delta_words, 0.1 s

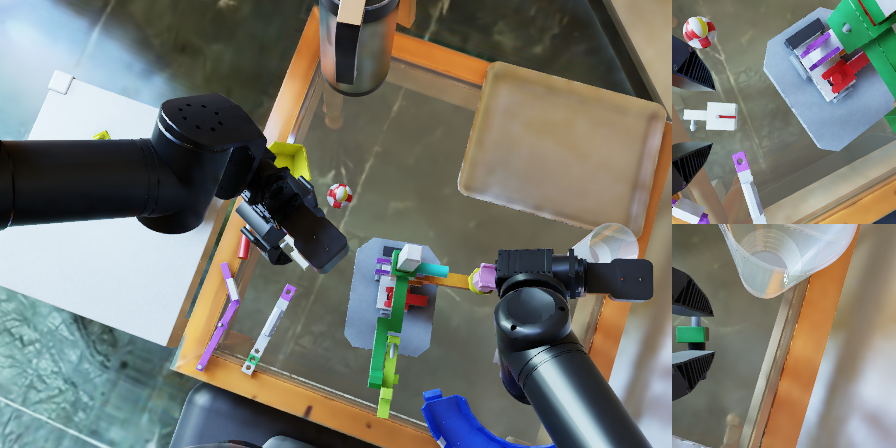R 302 1053 95, 30 95 -2, -4 -1 -100, 29. L -53 1000 168, 17 97 -19, -73 -1 -68, 45. Camera 1086, 0 98 19, 100 0 0

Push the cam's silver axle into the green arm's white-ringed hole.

R left 8 up 21 tipaway 0 L right 0 open 1
